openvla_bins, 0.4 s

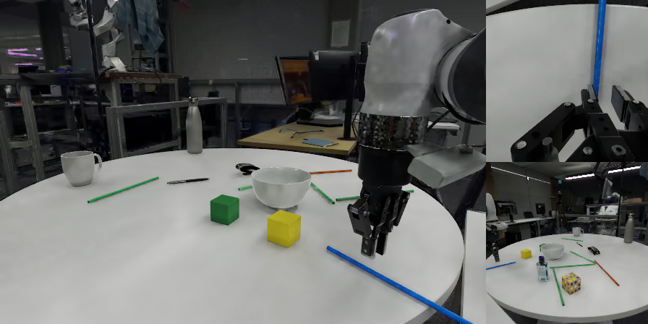R 211 138 485, 0 97 25, -83 14 -54, 24. Camera 303, 0 -97 -25

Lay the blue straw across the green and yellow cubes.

128 128 128 128 128 128 69
